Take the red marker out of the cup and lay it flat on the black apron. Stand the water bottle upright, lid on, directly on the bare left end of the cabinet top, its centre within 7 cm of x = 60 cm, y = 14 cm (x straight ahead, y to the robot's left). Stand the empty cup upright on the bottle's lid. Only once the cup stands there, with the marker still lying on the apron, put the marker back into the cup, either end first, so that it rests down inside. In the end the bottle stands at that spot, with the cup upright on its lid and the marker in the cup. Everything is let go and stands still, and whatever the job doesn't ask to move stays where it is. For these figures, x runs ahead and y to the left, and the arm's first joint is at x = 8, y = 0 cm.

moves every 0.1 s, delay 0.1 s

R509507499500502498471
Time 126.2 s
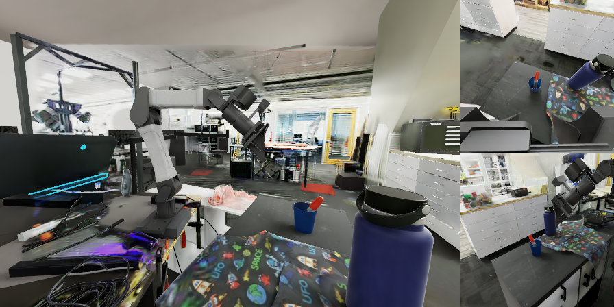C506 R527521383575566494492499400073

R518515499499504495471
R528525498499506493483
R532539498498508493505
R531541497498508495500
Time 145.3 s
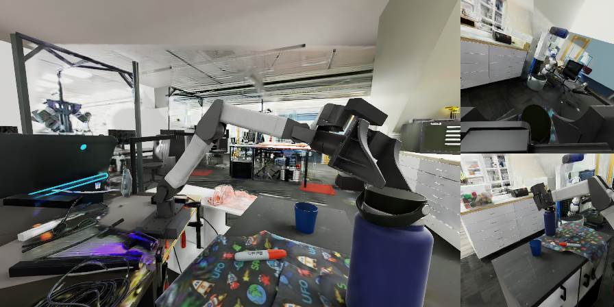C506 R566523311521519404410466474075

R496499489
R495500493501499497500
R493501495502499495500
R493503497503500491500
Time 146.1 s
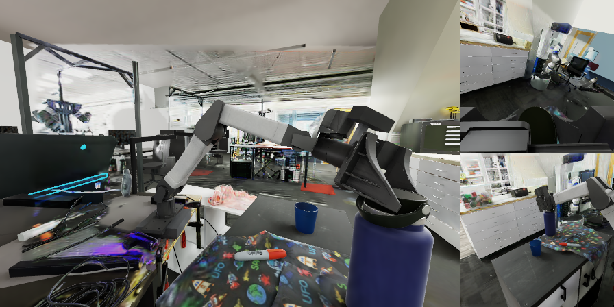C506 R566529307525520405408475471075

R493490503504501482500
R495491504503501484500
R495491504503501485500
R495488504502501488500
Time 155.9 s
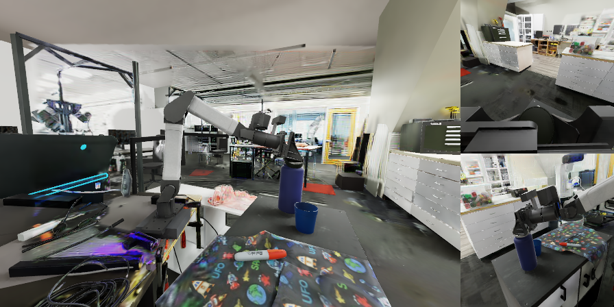C506 R569524411597523505505498400066

R507515510502496497490
R507516510502496497490
R507515510502496497490
R507515510502496497490
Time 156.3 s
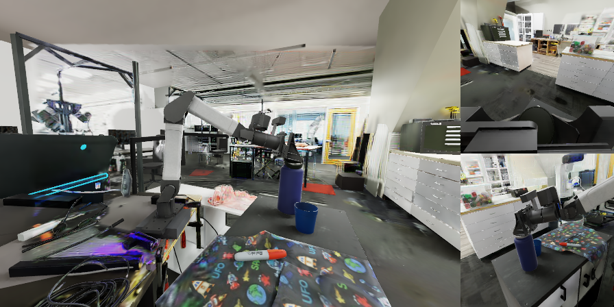C506 R569524411597524505505498400066

R507515510502496496490
R507515510502496496490
R507514510502496496490
R507510510502496497490
R505505508502497497490
R503504506502498498490
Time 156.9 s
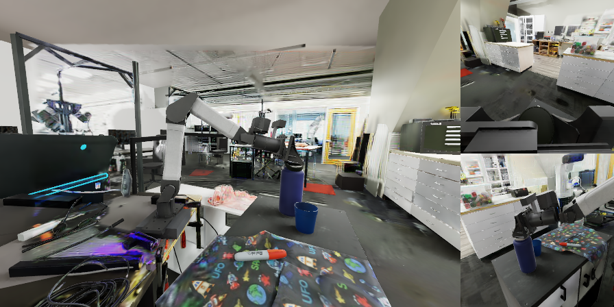C506 R570527412597522507507498400066

R501504504
R500504502
R499504501
R499504500
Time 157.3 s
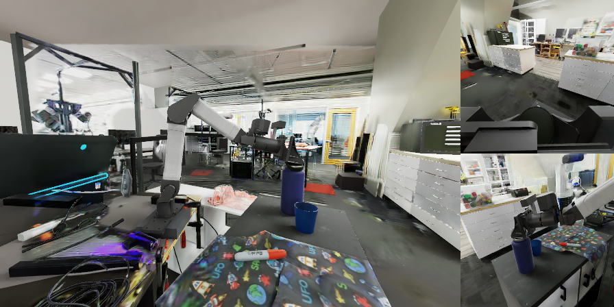C506 R571527413598519508509499400066

R499504500
R499504500
R499504500
R499504500
R499504500
R499504500
R499504500
R499503500500500502514
R499503500500500502509
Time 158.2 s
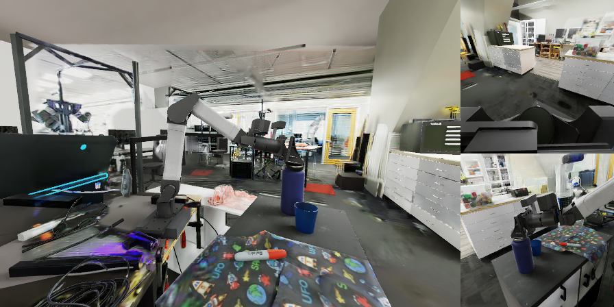C506 R571527413598519509509499400066

R499502500500500502509
R499503499
R498507498498500504500
R498507498498500504500
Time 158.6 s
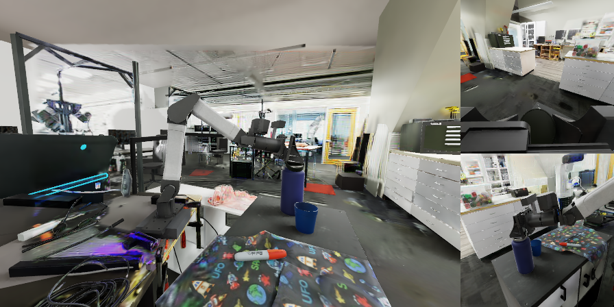C506 R572526414598517509509501400075

R498507498498500504500
R498507498498500504500
R498507498498500504500
R498507498498500504500
R498506498498500503500
R498506498499500503500
R498506498499500503500
R498506498
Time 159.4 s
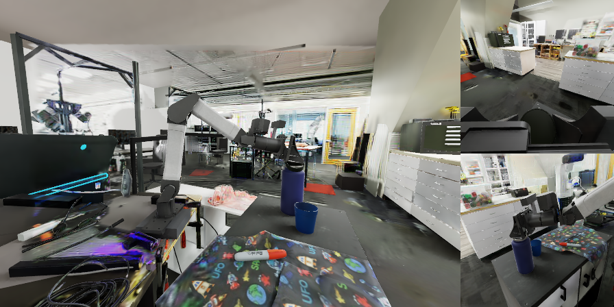C506 R571526414598518509509500400075

R498505499
R499503499
hold
hold
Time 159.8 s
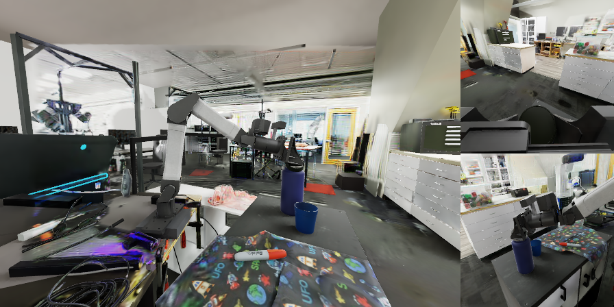C506 R571528414597521509509499400075

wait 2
R499492499
R497484499
R491475499
R485466499
R472464496
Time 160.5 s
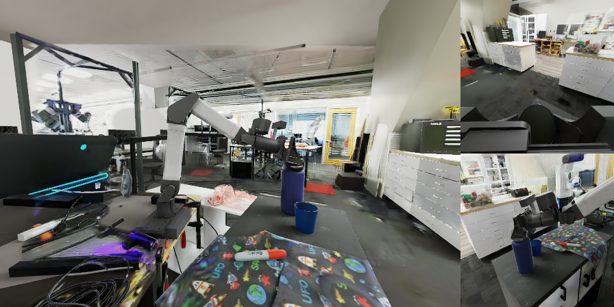C506 R570528413597524509509499400075

R463464493501501496500
R466474494501501497500
R469493483502502503500
R473510473502503509500
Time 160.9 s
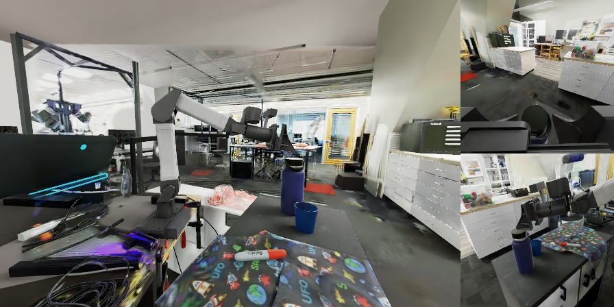C506 R561515412598518509509500400075

R477518473502503511500
R479519464502505513500
R482517462503504513500
R484515466504503511500
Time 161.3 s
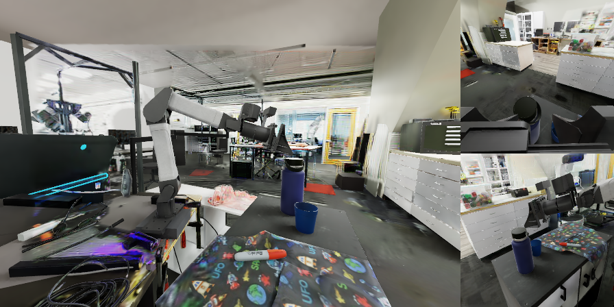C506 R556518403596528506506502400075

R489518467504503510462
R494520472504502508462
R498519477504502506476
R502527477503502507500
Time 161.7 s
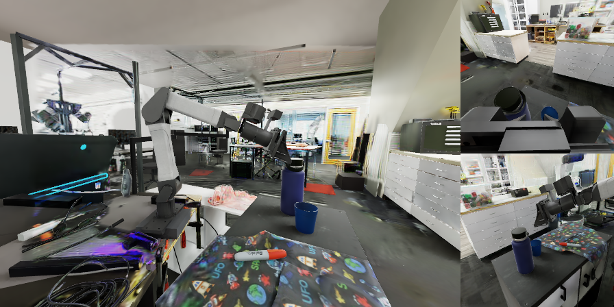C506 R553524392593538503501505400033

R506537477503502508509
R506540479503502508500
R507541477503502508500
R507538478502502506500
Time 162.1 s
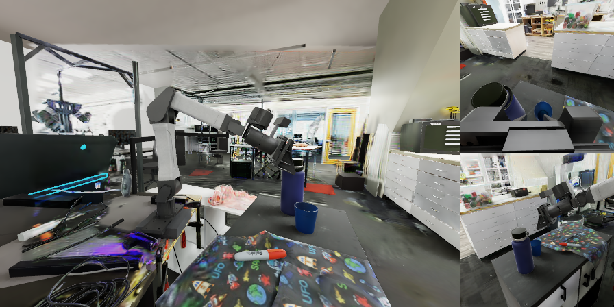C506 R554533384589545502498509400036

R508536478502502505500
R507525484
R507518486500501500500
R508514487500500499500
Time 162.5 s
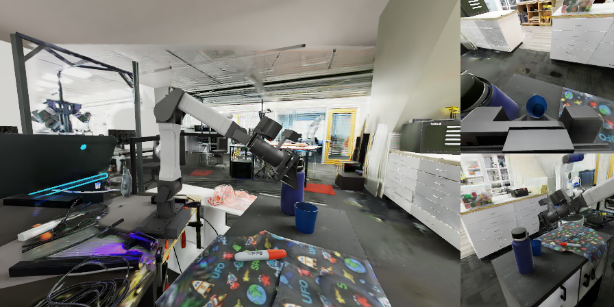C506 R555543379585553502495512401036

R509515486499501499500
R508515486
R508511488498501499500
R509507489
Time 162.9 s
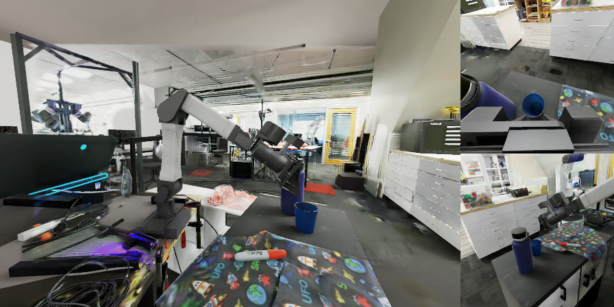C506 R556548377583556502493513401036

R509507488
R509506487498501497500
R510505487498501497500
R509503489498501497500
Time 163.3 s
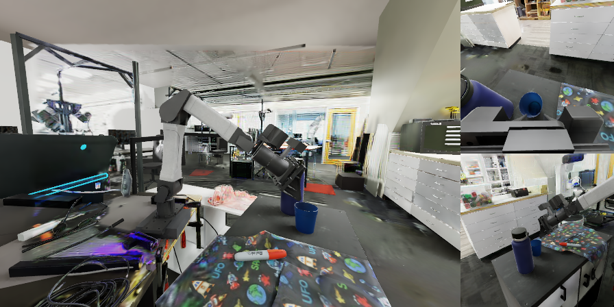C506 R556551375582557502493513401036

R509501491498500496500
R509497492498500496500
R510496492497500495500
R510496492497500495500
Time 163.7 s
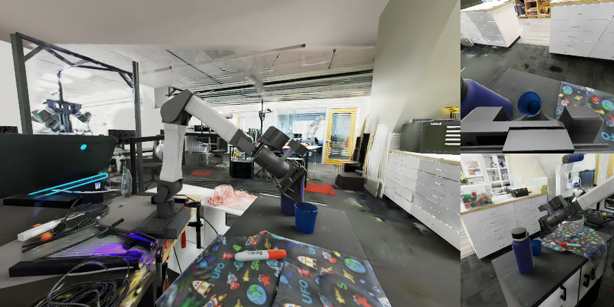C506 R556552375581558502493514401036

R509496492497500495500
R508496493498501496500
R506496496498501497500
R504497498
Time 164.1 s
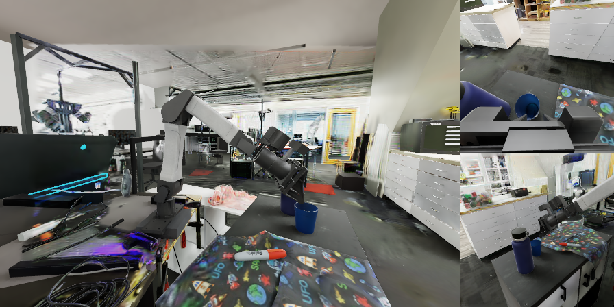C506 R557552373583556501493513401036

R502498499
hold
hold
hold
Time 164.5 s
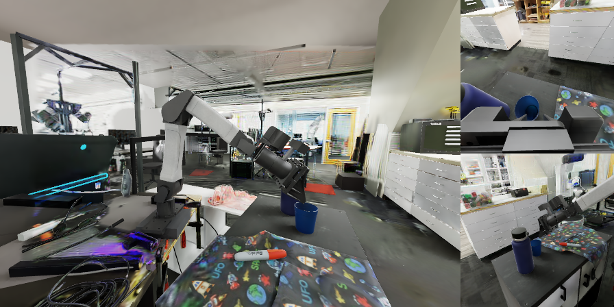C506 R558551373584554501493512401036

R506504498
R512508498
R519514497
R521516497
R516511498
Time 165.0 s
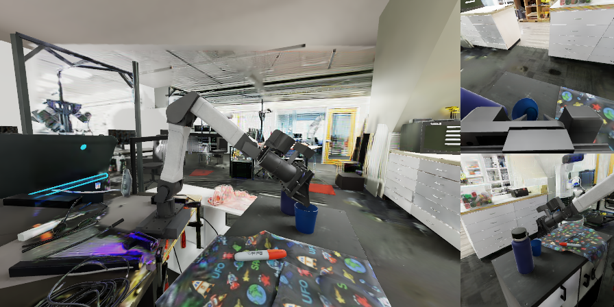C506 R562555372583555501493512401036

R513509499
R511507499
R511507498
R508509499
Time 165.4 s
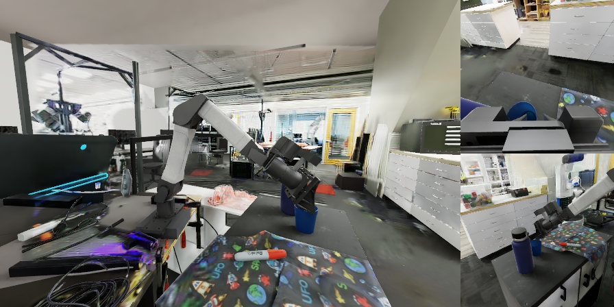C506 R566560371583556501493512401036

R505508500
R504507500
R503507500
R502508501
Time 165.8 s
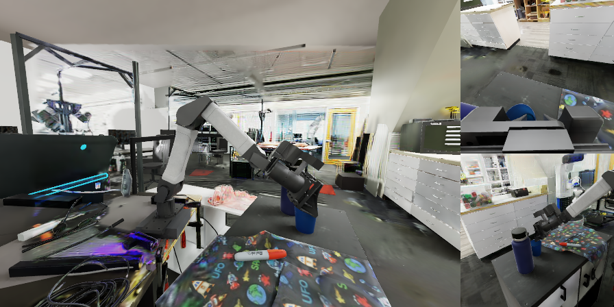C506 R567562371584555501493512401036

R500509501
R499508501
R498507501
R497507502
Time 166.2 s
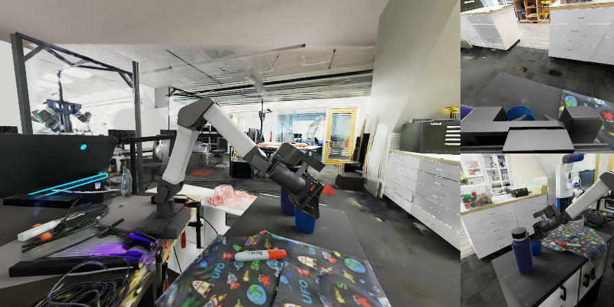C506 R568563371584554501493512401036

R497507502501500501495
R496508502501500502495
R496509502501500502495
R495509502501500502495
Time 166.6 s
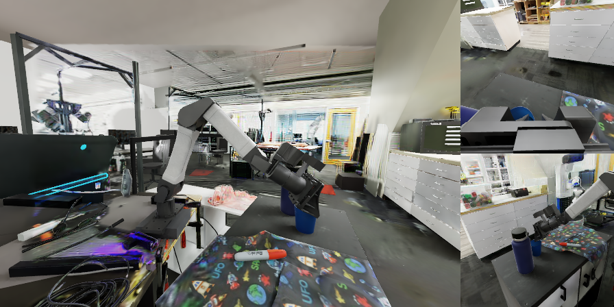C506 R569563370585553501493512401029

R495507502501500502495
R495506502501500502495
R496505502501500502495
R498503501500500501495
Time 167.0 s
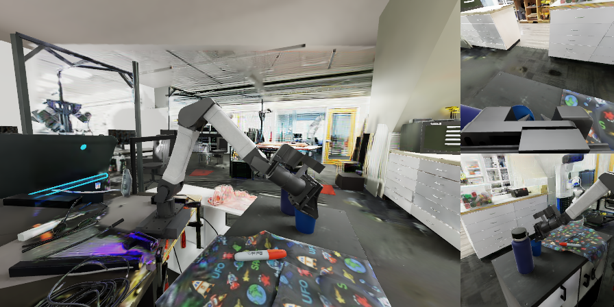C506 R568564371584554501493512401018

R498502501500500501495
R498502501500500501495
R499501501500500501495
R499501501500500500495
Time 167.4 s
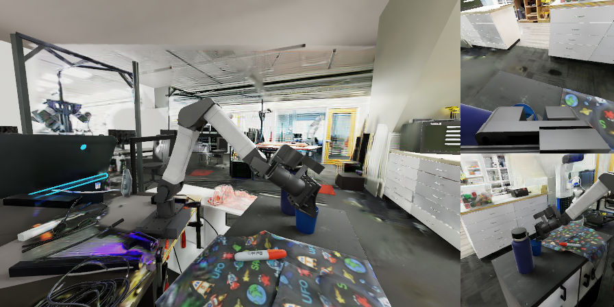C506 R568564371584554501493512401007

R499501501500500500495
hold
hold
R499490501
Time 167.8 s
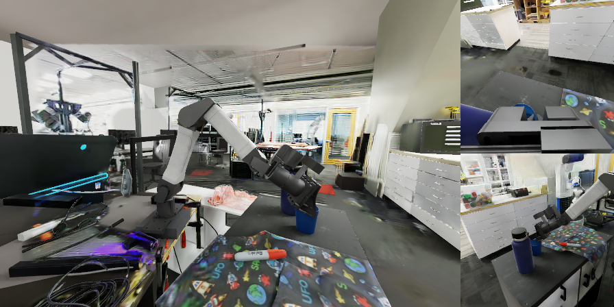C506 R568564371584554501493512401005

R499480501500500501508
R499461501
R499442502
R499423503
R502428503499500496500
R502423503499499495500
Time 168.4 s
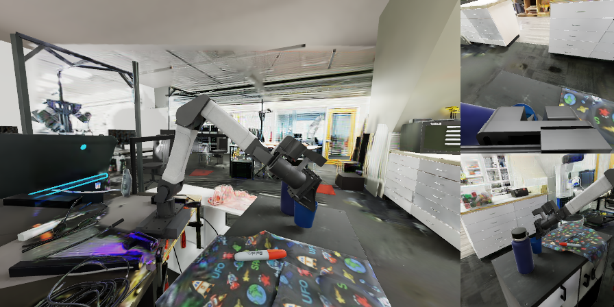C506 R567557371582558501493513401005

R498425504499499497500
R496421505
R494413507
R493429506500499497500
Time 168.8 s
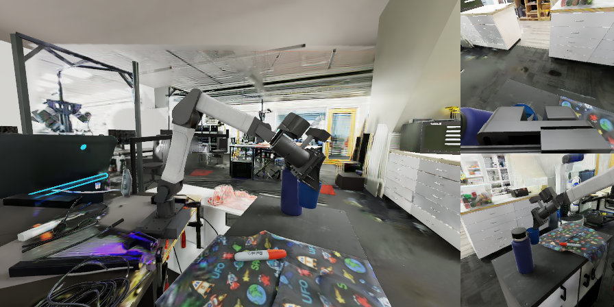C506 R570540372582557502494512401005

R490429506
R488431506
R488423507
R492421515500498498500
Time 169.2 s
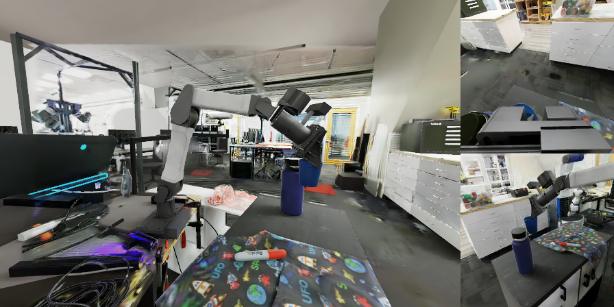C506 R570521373583555502494512401005

R492434522500497500500
R493465534501495505500
R493491541502494508500
R493504540502495509500
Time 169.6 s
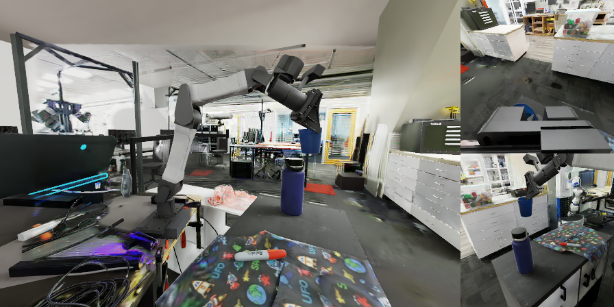C506 R571497380587548505500510401005

R494504540502497507500
R497495539501498503500
R497488532
R498488529
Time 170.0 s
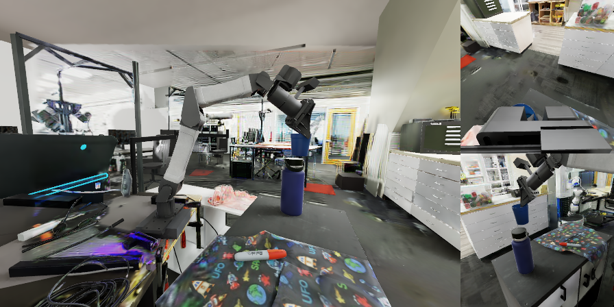C506 R570502395582556512506511401005

R498491523501502498500
R498493519501503498500
R499493511501503498500
R499498505501503498500
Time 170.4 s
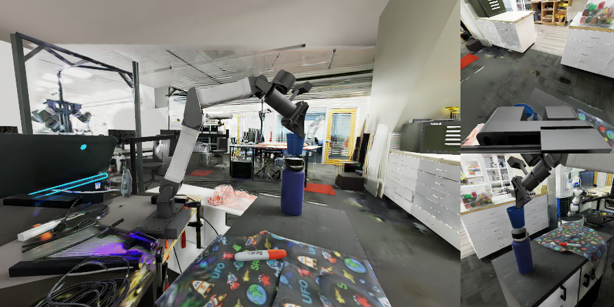C506 R570502404582556513508511401005

R500500500501503497500
R500501500501503497500
R500489501501502494500
R497489501501501495500
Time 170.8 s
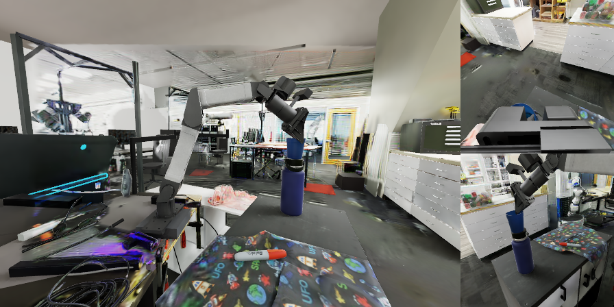C506 R570506405581557511505511401005

R496492500501501496500
R496495500501501497500
R496498500
R496500500
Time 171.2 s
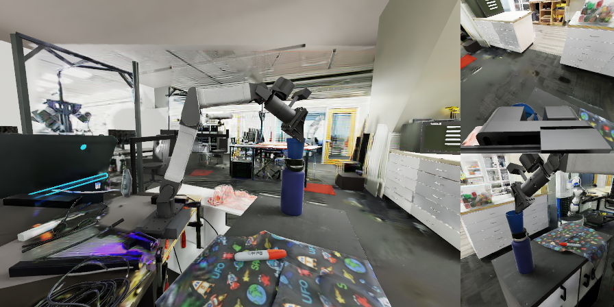C506 R571506405583555511505511401005

R496500500
R496500500
R496501500
R496500500
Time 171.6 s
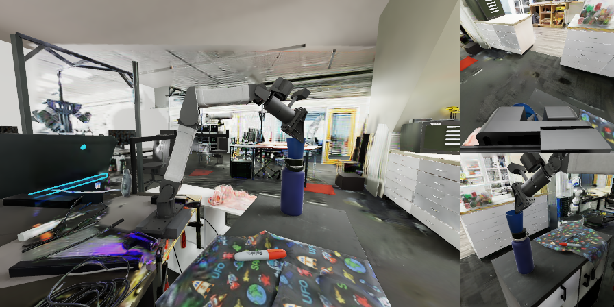C506 R571506405584553511506512401005

R495501500
R495500500
R495500500
R496501500
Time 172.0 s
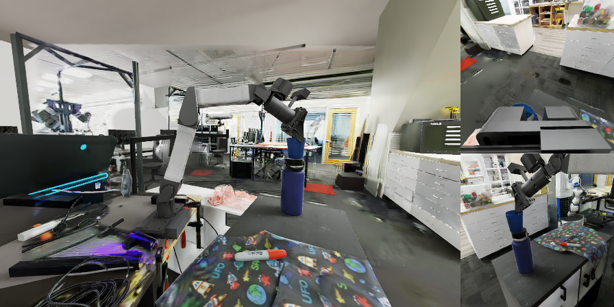C506 R571506405584553511505512401005

R496501500
R496501500
R496501500
R496501500
R496501500
R497501500
R497501500
R497501500
R497501500
R498501500
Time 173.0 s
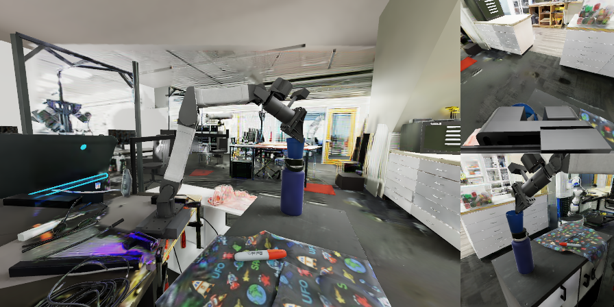C506 R570506405584553510505512401005

hold
hold
hold
R500500500500499500525
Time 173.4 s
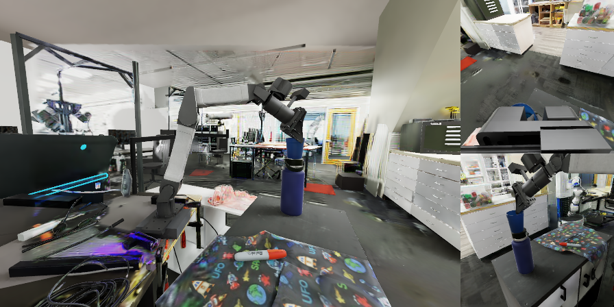C506 R570506405584554510505512401005

R500499500500499500525
R502497500500500499516
R506492500500500496500
R507491500500500496500
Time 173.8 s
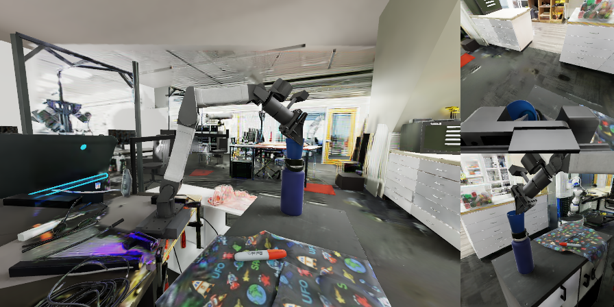C506 R568508404581557510504512401030

R507491501500500496500
R507491501501500496500
R507491500501500496500
R507491501501500496500
R507491500500500496500
R506491500500500496500
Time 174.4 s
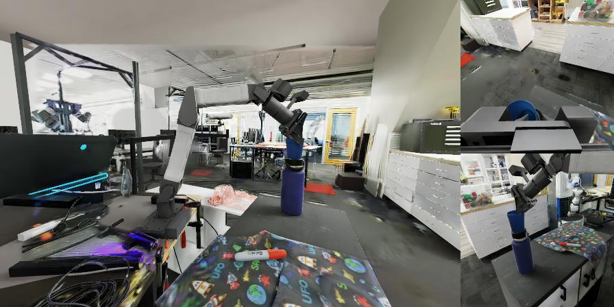C506 R568508404581557510504512401030

R506493500500500496500
R505496500
R505497500
R504498500
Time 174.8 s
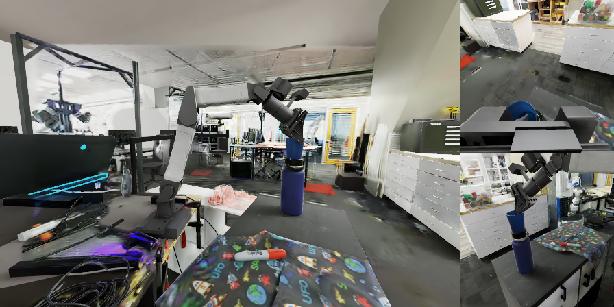C506 R569507405582556510504512401030

R503499500
R502500500
R501502500
R500503500
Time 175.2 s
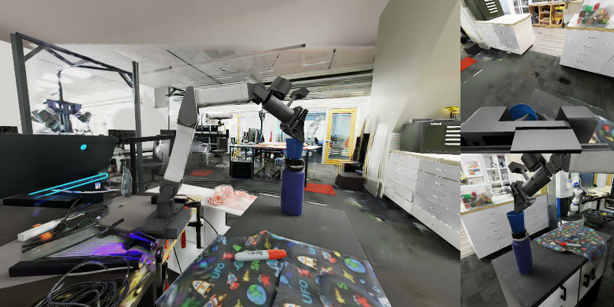C506 R570505405584554510505512401030

R499503500
R499503500
R499504500
R499503500
R499503500
R499503500
R498496500
R496490500
R493480497
R490471496
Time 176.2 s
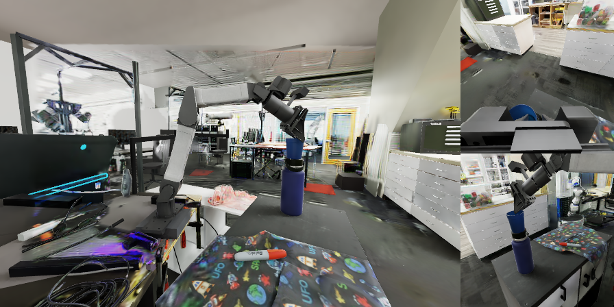C506 R570504405584553510505512401030

R480475485
R471485473500500504500
R471499475500500507500
R465504470500500507515
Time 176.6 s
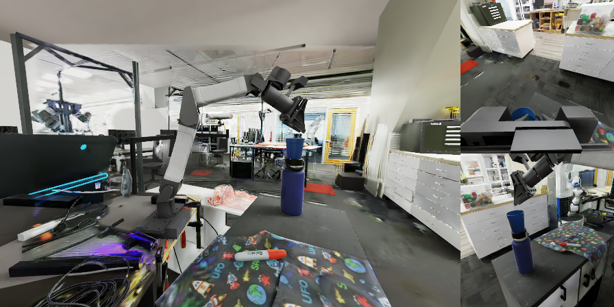C506 R569497401585551510505511401030

R461505472500498506515
R462504477500497505508
R466509478500497505500
R469516480500497505500
